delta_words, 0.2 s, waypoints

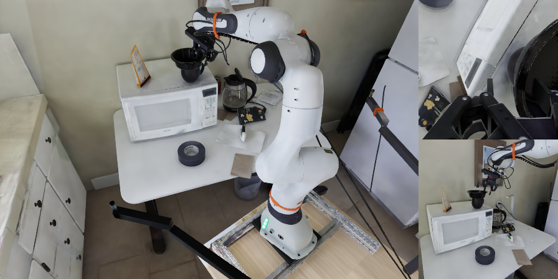R -37 593 1222, -23 95 19, -74 -30 61, 53. Camera 1059, 0 68 74, 100 0 0

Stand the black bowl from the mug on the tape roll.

R left 9 down 9 away 8 tipaway 1 close 1
